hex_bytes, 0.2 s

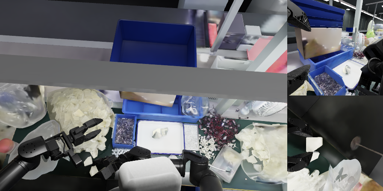R -253 1216 130, -73 68 -10, -45 -37 81, 43. L -189 985 317, 78 32 53, -23 94 -23, 92. Camera 1265, 1 90 44, 100 -1 0

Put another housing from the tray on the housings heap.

7E47F081D800800800AAF800800800800800800000
